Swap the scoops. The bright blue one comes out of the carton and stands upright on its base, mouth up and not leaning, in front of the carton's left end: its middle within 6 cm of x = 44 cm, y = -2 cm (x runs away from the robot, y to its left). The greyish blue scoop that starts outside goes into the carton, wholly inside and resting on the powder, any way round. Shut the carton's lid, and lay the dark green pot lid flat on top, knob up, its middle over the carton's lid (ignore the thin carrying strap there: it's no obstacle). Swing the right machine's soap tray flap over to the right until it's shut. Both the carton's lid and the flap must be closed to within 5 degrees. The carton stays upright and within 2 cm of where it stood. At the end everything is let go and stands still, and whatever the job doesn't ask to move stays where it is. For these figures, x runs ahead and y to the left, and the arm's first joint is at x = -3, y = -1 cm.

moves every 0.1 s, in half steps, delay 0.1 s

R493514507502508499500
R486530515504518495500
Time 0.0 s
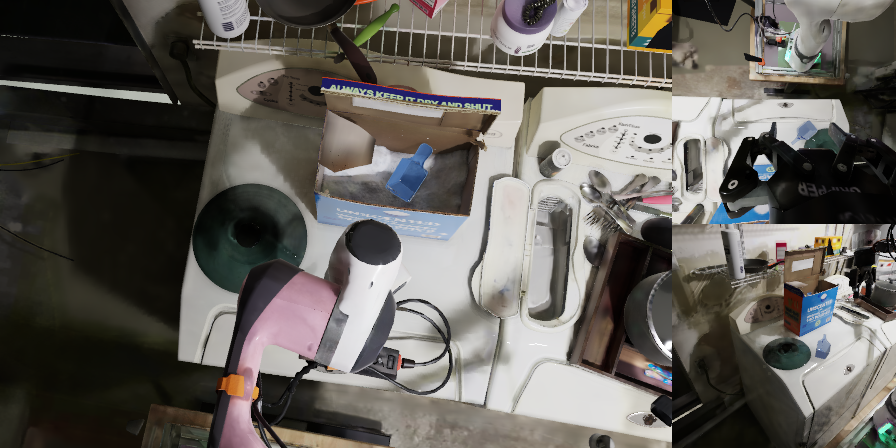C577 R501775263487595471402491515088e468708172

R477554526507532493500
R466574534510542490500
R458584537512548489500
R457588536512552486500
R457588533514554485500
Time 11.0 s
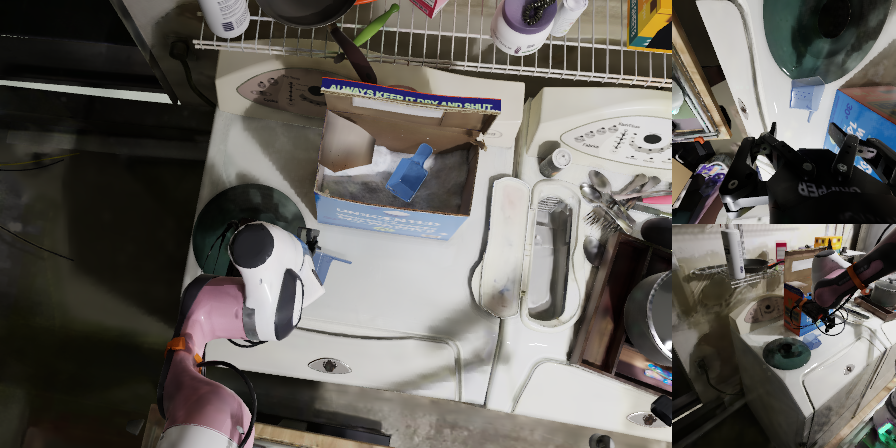C577 R492821300522598503523492597088e457706190

R501508519499510498500
R500506514500508500500
R499506513
R499504513
R500504510
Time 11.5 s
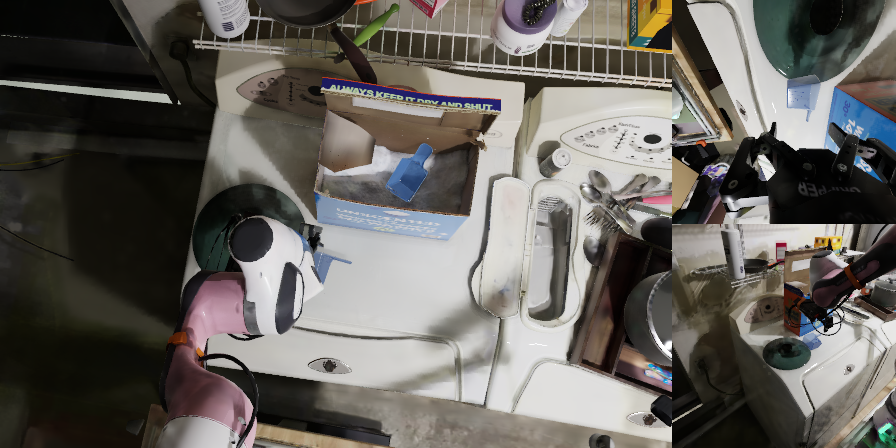C577 R493821301522597503526491596088e457706192

R499504508
R501504504
hold
hold
hold
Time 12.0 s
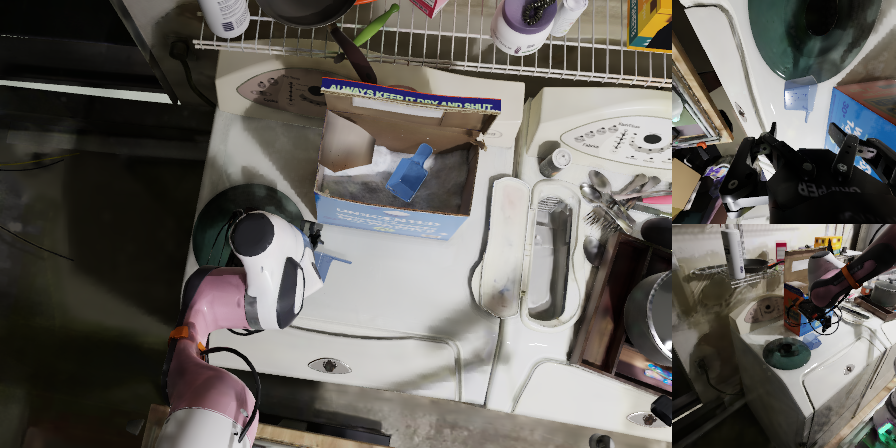C577 R493822302522598502527492596088e458706194

hold
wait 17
R500528500499498496500
R501556504500498493500
R504584509500498493500
R508604519
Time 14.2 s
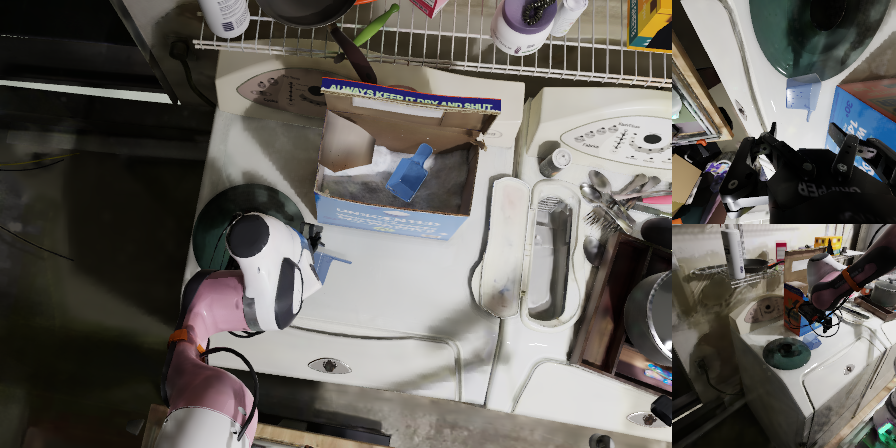C577 R493825301527596501526492596088e459706196

R511596522504500499500
R512586523505500504500
R512574523506500505500
R509566523506500505500
R508562521505502507500
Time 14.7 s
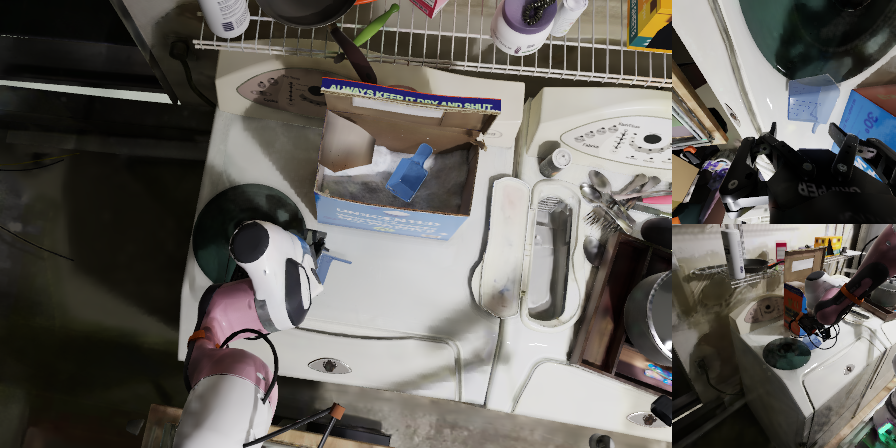C577 R496838301529596501525492596088e464706204

R502548520505502507500
R497534520505500507500
R495520521506500505500
R495512523506500505500
R495508523506500505500
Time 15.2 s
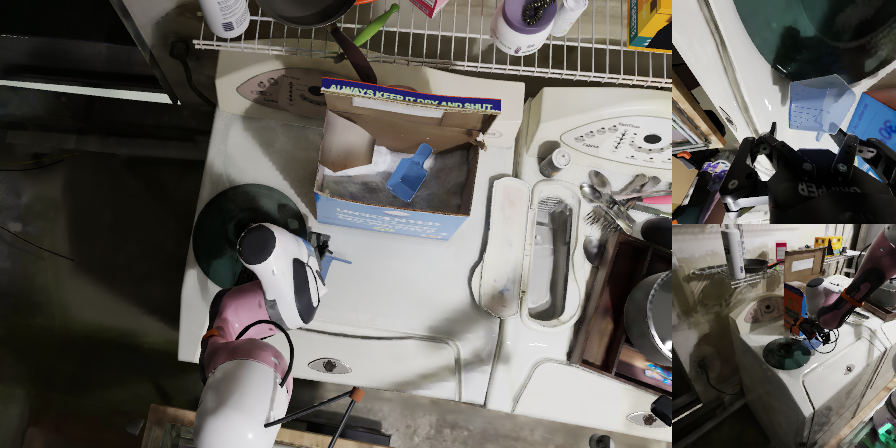C577 R497844301529596500525493596088e468707209

R496508522506500505500
R496510518505500504460
R498508514502502503460
R499506508501502502460
R499502506501500502460
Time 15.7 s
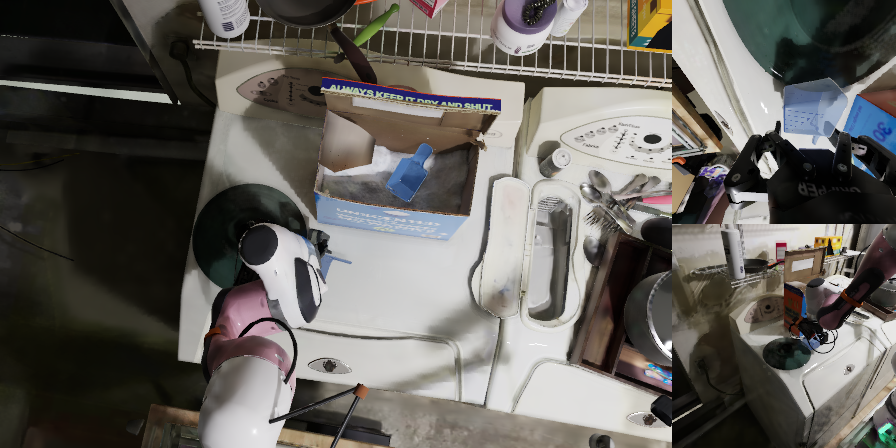C577 R497845303527596502526490596066e469707210

R500500500500500500460
R500500497500500500460
R499500496500500500460
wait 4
R499486496
R499470496
R499456496
R499442496
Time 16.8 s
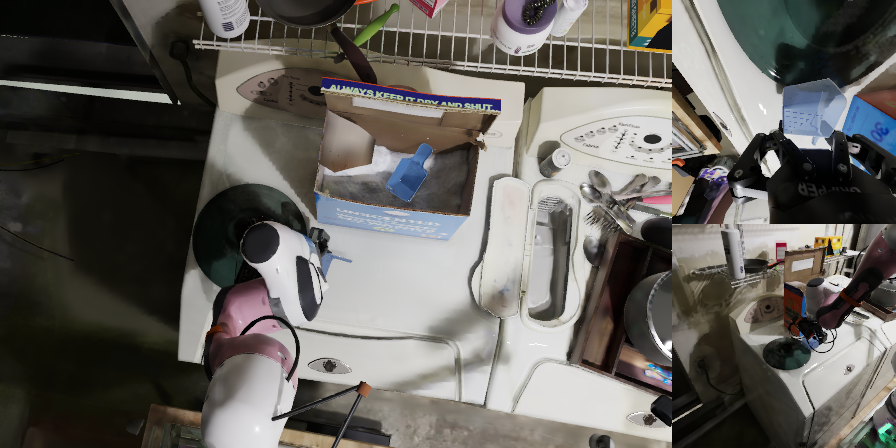C577 R497844304526596503527490596066e469707210

R498448494
R497458490
R495472486494498499490
R494480485493498500490
R494486485493498500490
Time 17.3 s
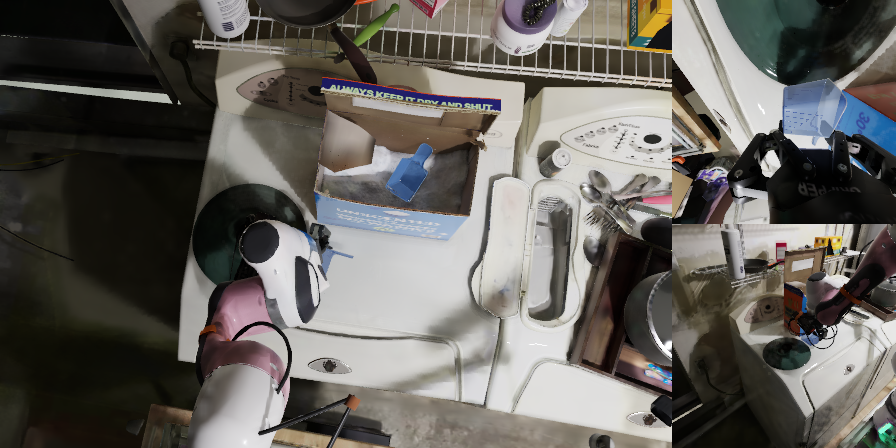C577 R497839306527596505526488596066e467707207

R495486486493498500490
R497484490
R498486494
R502490499
R503496500
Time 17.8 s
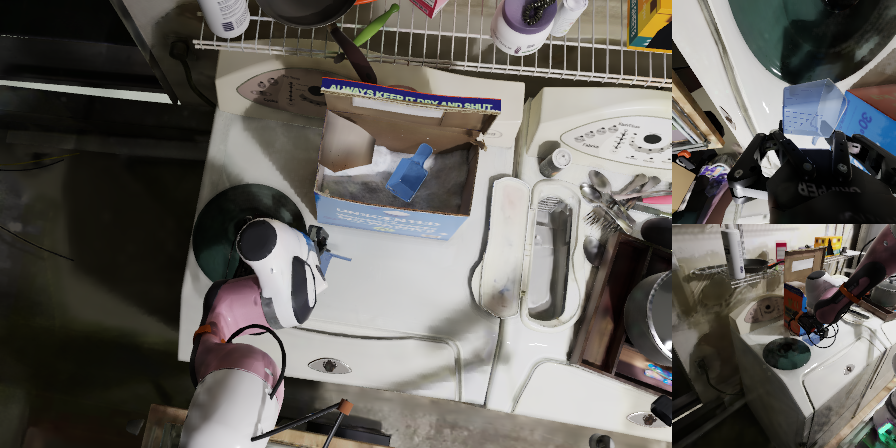C577 R496837304527596502526490596066e465706205

hold
R501504502
R501506502
R498506501
R498506501
R498506501
R498506501
R498504501
R500504503
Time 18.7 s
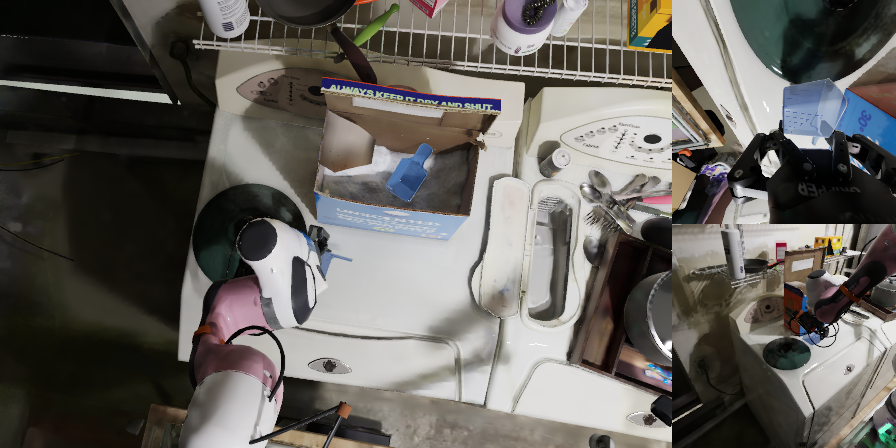C577 R497837303527596502526491596066e465706205

hold
hold
R501498504
R501498504
hold
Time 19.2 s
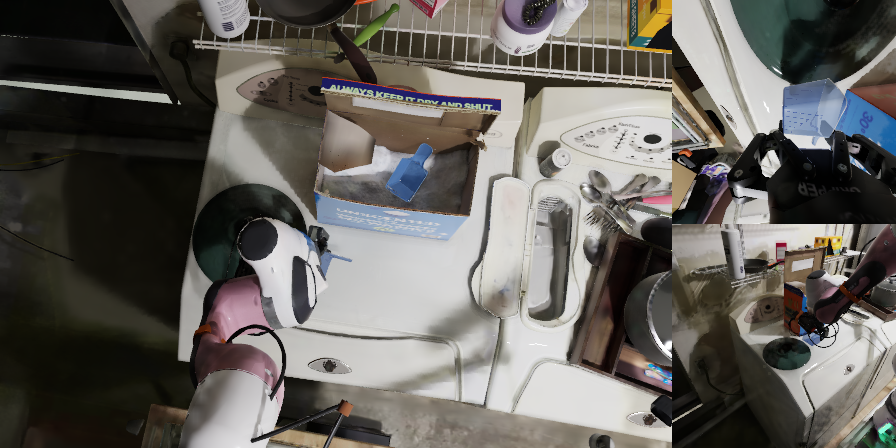C577 R497837303526596502526491596066e465706205

hold
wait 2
R519500496502490499490
R540500494500482497490
R567498487502468496490
R589498481504458495490
